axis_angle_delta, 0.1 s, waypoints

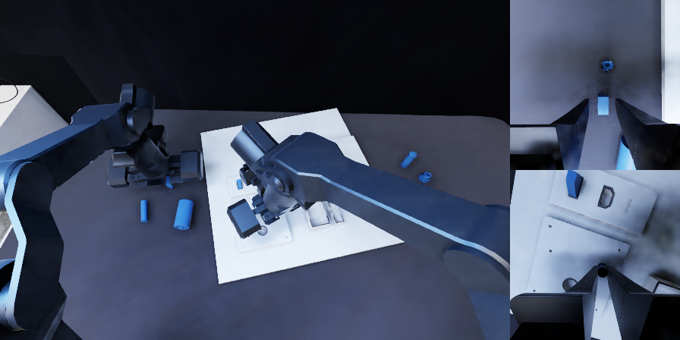R 334 62 35, 18 12 -98, 54 -84 0, 9. L 398 305 28, 17 2 -98, 13 -99 0, 31. Camera 118 70 538, 52 6 -85, 5 -100 -4

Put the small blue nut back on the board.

right position: 0.0 0.0 -0.1; rotation: 0.44 0.76 -0.48 0.4; gripper: 3.7
left position: -0.1 0.0 0.0; rotation: 0.74 0.13 0.66 0.3; gripper: 0.2
